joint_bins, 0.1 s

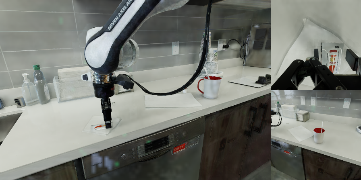R joints 9 28 22 -108 -15 135 -42, 552 313 22, 0 1 -100, -99 17 0, 54. Camera 42 398 314, 88 -36 -31, -40 -92 -5

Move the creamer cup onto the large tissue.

127 125 129 128 130 125 127 154
